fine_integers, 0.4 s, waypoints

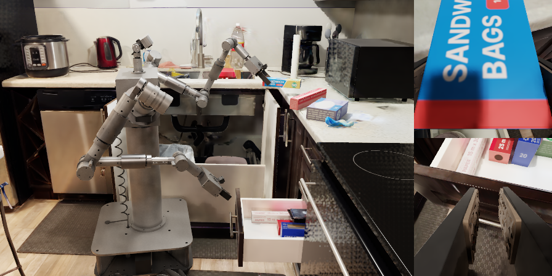R 321 -292 588, 72 5 -69, 8 -100 1, 15. L 653 225 993, 64 -34 -69, -46 -89 0, 63. Camera 25 -1707 1390, 14 93 -34, 99 -14 0
32125,-29170,58814,-28686,-1251,-12247,1524,65273,22511,99346,26468,-6464,11311,6307

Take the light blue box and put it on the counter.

32123,-30881,51310,-28542,1684,-14336,0,76865,23303,98796,27288,-4662,11683,5032
